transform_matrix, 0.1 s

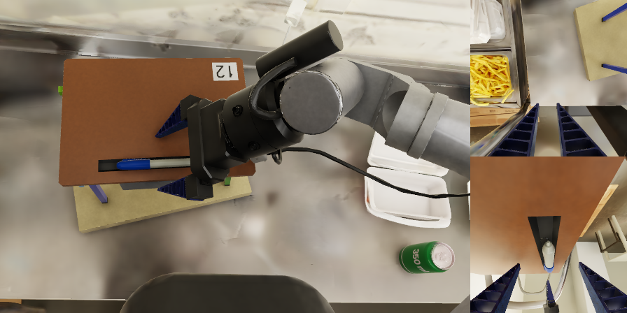R 326 44 304, -7 62 -78, -99 -12 0, 86. L 299 387 308, 17 1 -99, 0 -100 -1, 27. Camera 142 10 878, 32 -13 -94, 1 -99 14
right matrix: 0.091 -0.993 -0.071 0.326 -0.779 -0.116 0.616 0.044 -0.620 -0.001 -0.785 0.304; gripper: 0.086
left matrix: 0.986 -0.004 0.169 0.299 -0.005 -1.000 0.009 0.387 0.169 -0.010 -0.986 0.308; gripper: 0.027

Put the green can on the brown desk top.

right matrix: 0.086 -0.994 -0.067 0.326 -0.781 -0.109 0.615 0.033 -0.618 0.000 -0.786 0.313; gripper: 0.087
left matrix: 0.986 -0.004 0.170 0.299 -0.005 -1.000 0.008 0.387 0.170 -0.009 -0.985 0.308; gripper: 0.028
